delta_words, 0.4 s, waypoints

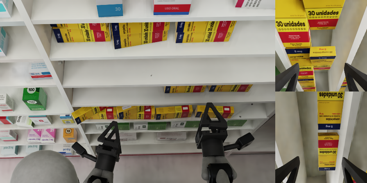R 196 901 329, -2 10 99, 0 99 -10, 67. L -71 1023 319, 22 0 97, 0 -100 0, 70. Camera 810, 0 92 40, 100 0 0

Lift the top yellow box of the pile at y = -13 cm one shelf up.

R left 1 down 3 near 2 tipaway 0 open 1 L right 14 up 1 away 46 tipnear 3 close 1
